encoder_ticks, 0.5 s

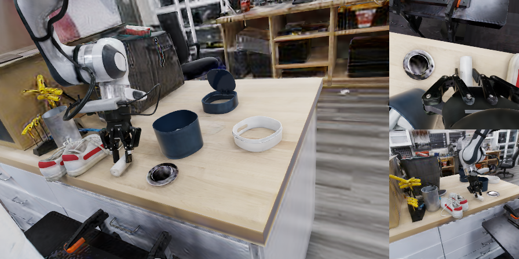R joints 1 27 20 -127 -8 126 17, 391 169 33, -43 -12 -90, -18 98 -4, 42. Camera -24 -415 431, 72 52 -47, 48 -85 -21
2063,2357,2277,608,1954,3476,2240,42

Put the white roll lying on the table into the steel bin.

2087,2651,2264,1024,1989,3058,2205,43
